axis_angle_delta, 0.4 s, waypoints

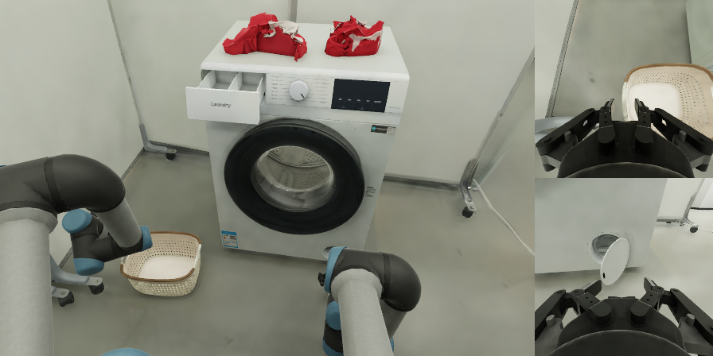R 674 -141 82, 88 -10 -47, -11 -99 0, 85. L 582 708 233, 44 3 -90, 8 -100 0, 40. Camera -126 26 1218, 76 12 -64, 15 -99 0

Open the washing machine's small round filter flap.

right position: -1.0 -3.6 0.8; rotation: -0.08 -0.88 -0.47 1.0; gripper: 8.5
left position: 0.0 0.0 0.0; rotation: 0.96 0.19 -0.21 0.1; gripper: 4.0
